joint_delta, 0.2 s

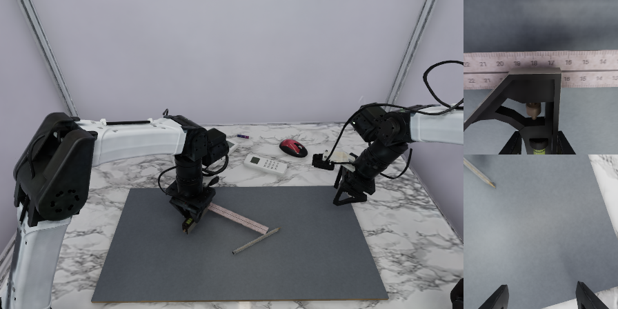R joints 19 95 66 -49 -21 -48, 297 -239 104, 7 39 -92, 93 -36 -8, 59. L joints -44 122 96 -69 0 -14, 276 127 63, -5 5 -100, -51 -86 -2, 29. Camera -186 36 656, 76 -2 -65, -3 -100 -1

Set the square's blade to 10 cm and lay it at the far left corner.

R514545520589405471499 L501498552489499383471
